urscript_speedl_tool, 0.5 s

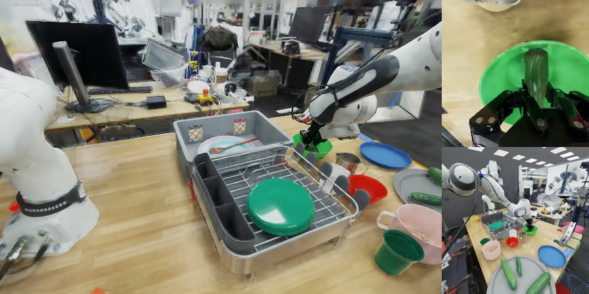R 372 481 734, -5 97 23, -98 -1 -19, 32. Camera 523, 1 55 83, 100 -2 0

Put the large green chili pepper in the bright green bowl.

speedl(in_tool([0.000, 0.000, 0.000, 0.00, 0.00, 0.00]), a=5)
rq_move(94)
